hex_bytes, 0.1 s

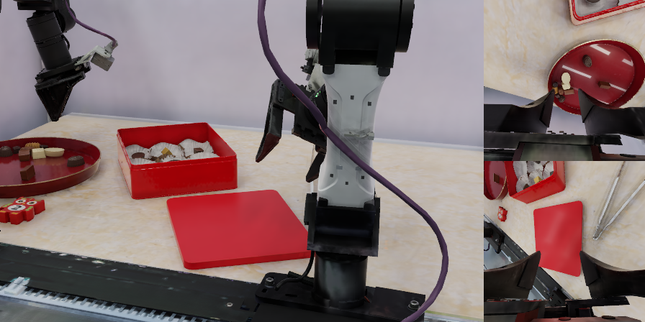R 70 322 940, -47 68 57, 88 44 19, 86. L -382 330 1293, 28 96 4, 8 2 -100, 52. Camera 435, 0 32 95, 100 0 0

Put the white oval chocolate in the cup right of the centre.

80080080080080080009A7D47FC8378008008006A6
